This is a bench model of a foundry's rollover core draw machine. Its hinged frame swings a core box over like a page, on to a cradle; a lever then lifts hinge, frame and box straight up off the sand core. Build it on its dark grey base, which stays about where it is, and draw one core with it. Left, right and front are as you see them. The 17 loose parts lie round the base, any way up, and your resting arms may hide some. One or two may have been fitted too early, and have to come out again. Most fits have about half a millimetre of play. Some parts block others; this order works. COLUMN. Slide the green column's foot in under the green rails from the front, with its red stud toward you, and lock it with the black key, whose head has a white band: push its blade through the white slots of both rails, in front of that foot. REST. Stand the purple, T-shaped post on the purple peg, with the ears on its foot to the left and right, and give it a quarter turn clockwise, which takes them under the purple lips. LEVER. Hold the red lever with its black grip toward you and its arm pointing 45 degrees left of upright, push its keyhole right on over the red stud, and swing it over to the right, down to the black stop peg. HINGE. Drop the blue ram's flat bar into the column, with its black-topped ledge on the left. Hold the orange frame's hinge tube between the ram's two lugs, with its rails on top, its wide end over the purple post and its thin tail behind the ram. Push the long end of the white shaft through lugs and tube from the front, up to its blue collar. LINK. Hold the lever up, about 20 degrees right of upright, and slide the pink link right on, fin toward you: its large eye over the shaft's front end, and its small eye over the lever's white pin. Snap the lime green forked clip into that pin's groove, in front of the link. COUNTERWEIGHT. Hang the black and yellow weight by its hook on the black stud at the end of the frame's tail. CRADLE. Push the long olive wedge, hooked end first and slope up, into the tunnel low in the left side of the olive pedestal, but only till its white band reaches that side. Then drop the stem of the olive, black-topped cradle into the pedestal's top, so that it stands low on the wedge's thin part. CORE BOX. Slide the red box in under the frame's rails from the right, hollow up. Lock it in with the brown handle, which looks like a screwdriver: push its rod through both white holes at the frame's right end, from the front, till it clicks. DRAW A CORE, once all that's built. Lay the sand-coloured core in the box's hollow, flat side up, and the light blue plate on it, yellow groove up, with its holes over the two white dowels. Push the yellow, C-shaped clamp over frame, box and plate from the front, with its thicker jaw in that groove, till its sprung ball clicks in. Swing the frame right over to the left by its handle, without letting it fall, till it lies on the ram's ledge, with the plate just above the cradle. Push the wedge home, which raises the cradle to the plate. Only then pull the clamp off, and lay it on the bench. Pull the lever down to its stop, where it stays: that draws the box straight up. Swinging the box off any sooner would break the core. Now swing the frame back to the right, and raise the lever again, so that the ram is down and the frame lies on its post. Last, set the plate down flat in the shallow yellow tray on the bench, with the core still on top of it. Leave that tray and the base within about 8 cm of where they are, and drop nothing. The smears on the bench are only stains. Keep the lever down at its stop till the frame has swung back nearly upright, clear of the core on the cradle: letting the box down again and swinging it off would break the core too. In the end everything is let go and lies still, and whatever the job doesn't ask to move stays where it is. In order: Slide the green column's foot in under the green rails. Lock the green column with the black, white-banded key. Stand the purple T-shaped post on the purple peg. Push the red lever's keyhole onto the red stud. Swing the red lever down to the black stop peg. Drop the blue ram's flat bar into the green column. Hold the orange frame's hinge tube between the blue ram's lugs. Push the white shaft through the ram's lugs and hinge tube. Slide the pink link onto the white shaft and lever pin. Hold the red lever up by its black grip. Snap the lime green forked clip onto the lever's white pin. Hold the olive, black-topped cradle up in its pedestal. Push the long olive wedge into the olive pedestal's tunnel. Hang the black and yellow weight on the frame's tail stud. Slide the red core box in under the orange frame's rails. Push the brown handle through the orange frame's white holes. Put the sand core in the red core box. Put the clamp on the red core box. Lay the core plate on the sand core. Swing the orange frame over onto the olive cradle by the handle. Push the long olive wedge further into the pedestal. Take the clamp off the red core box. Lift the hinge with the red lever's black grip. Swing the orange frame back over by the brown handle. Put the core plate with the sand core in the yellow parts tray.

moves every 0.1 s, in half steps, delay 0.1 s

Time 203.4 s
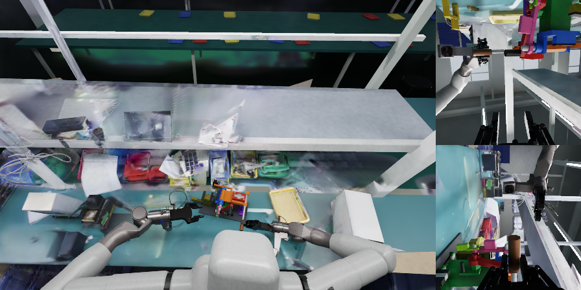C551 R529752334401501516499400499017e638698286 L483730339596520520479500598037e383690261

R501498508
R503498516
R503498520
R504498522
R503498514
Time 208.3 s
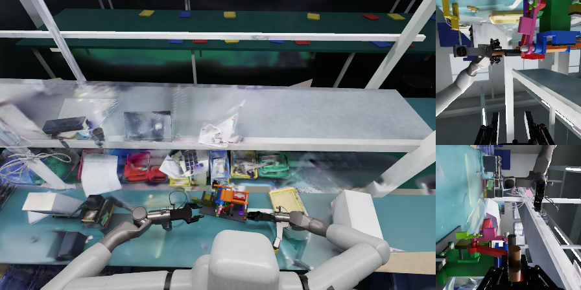C551 R532752343401501511499400499017e636698291 L483730339596520520479500598037e383690261

R497500488
R498498494
R500500496
R500500496
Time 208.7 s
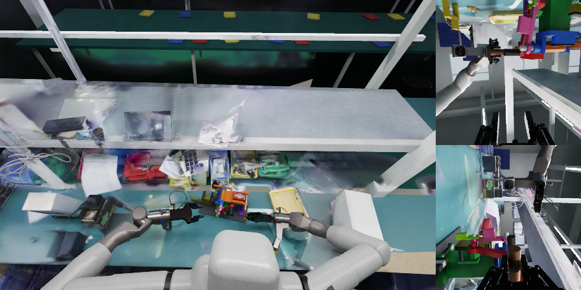C551 R532752342401500511500400499017e636699291 L483730339596520520479500598037e383690261

R500500496
R500500496
R500500496
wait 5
R500500504
R501500510500502500490
R501500514
R501500516
R501500520
R504500522
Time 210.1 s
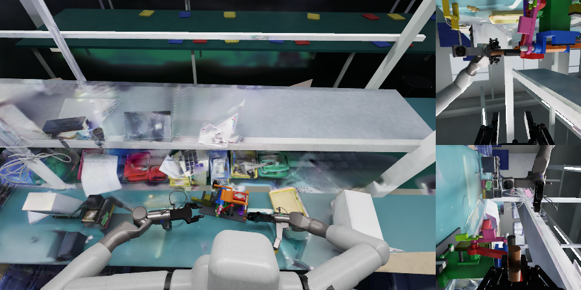C551 R532752343401500511500400500017e636699292 L483730339596520520479500598037e383690261

R503500518
R503500514
R503500512
R503500512
